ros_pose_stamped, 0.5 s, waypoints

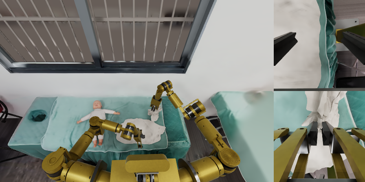R 554 -156 174, 8 3 -100, -50 -86 -7, 9. L 270 -30 83, -1 -26 -97, -100 7 -1, 90. Camera -87 47 1286, 62 -3 -78, -3 -100 1
right_pose: {position: {x: 0.5535, y: -0.1559, z: 0.1737}, orientation: {x: -0.964, y: 0.262, z: -0.035, w: 0.025}}
right_gripper: {position: 0.0085}
left_pose: {position: {x: 0.2699, y: -0.0298, z: 0.0835}, orientation: {x: 0.675, y: -0.726, z: 0.092, w: 0.092}}
left_gripper: {position: 0.0898}

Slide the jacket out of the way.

right_pose: {position: {x: 0.5541, y: -0.1551, z: 0.1731}, orientation: {x: -0.963, y: 0.264, z: -0.035, w: 0.025}}
right_gripper: {position: 0.0000}
left_gripper: {position: 0.0910}
